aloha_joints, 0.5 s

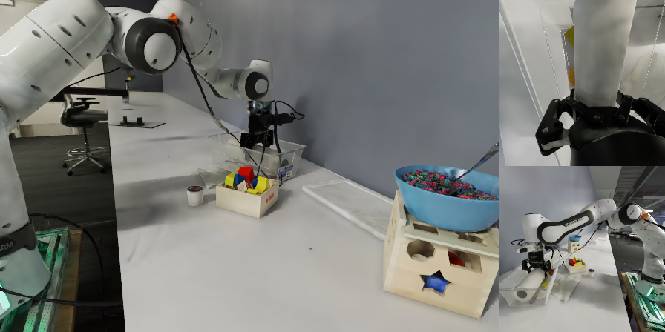R joints 9 47 20 -71 -16 116 -76, 696 282 46, -1 0 -100, -96 -28 1, 87. Camera 213 -620 362, 43 85 -32, 90 -44 4
[0.154, 0.820, 0.341, -1.236, -0.281, 2.023, -1.331, 1.00]

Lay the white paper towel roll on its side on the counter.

[0.157, 0.800, 0.335, -1.260, -0.279, 2.028, -1.327, 1.00]
